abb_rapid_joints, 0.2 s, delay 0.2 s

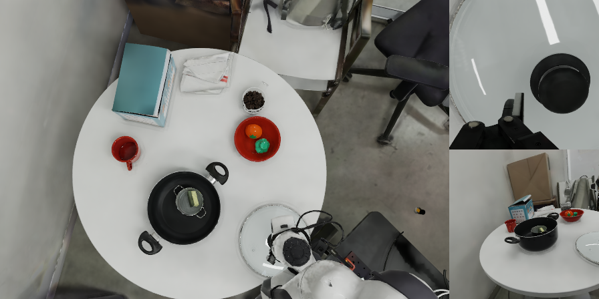R joints -1 23 3 -162 19 186 -27, 336 -17 85, 0 0 -100, -17 99 0, 70. Camera 519 52 1471, 11 -11 -99, -70 -71 0
MoveAbsJ [-1.1,22.8,2.7,-161.8,18.5,186.0,-26.8], vmax, fine, tool0;
g_MoveTo 70.0;

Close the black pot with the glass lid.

MoveAbsJ [-3.2,28.7,4.4,-159.3,18.1,189.3,-27.1], vmax, fine, tool0;
g_MoveTo 70.2;
